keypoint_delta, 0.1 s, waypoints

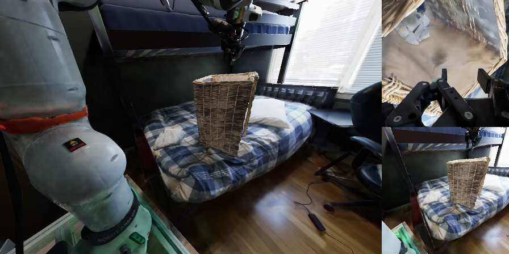R 205 -14 711, 2 83 55, -45 -49 75, 52. Camera 550, -4 46 89, 100 9 0

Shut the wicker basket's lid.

R508534390433488535465450529
